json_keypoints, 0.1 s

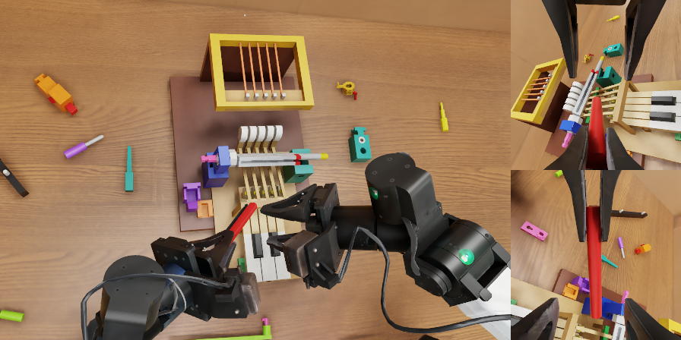R 233 33 256, 13 78 -61, 79 29 54, 49. L 211 101 256, 56 -72 -40, -77 -29 -56, 12. Camera 140 206 860, 27 -23 -93, -6 -97 23
{"right": {"points": [216.8, -61.0, 329.4, 205.7, 22.6, 237.2, 259.8, 42.7, 274.7]}, "left": {"points": [143.8, 188.2, 303.7, 198.9, 96.6, 246.9, 223.8, 106.0, 265.0]}}

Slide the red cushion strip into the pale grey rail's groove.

{"right": {"points": [216.8, -60.9, 329.4, 205.5, 22.5, 237.1, 260.2, 42.9, 275.0]}, "left": {"points": [144.2, 187.9, 303.0, 203.8, 98.5, 248.5, 219.3, 104.3, 259.7]}}
